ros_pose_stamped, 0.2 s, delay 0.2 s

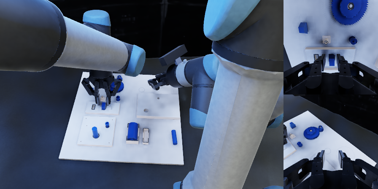R 505 -93 94, 58 43 -69, 59 -80 0, 30. L 474 96 43, -25 3 -97, -15 -99 1, 25. Camera -101 42 717, 65 -9 -75, -12 -99 2
right_pose: {position: {x: 0.5051, y: -0.0929, z: 0.0941}, orientation: {x: -0.874, y: -0.287, z: -0.371, w: 0.124}}
right_gripper: {position: 0.0301}
left_pose: {position: {x: 0.4740, y: 0.0956, z: 0.0427}, orientation: {x: -0.989, y: 0.076, z: 0.126, w: 0.005}}
left_gripper: {position: 0.0251}

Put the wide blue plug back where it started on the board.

right_pose: {position: {x: 0.5051, y: -0.0928, z: 0.0941}, orientation: {x: -0.874, y: -0.287, z: -0.371, w: 0.124}}
right_gripper: {position: 0.0302}
left_pose: {position: {x: 0.4625, y: 0.0958, z: 0.0584}, orientation: {x: -0.997, y: 0.078, z: 0.003, w: -0.002}}
left_gripper: {position: 0.0252}
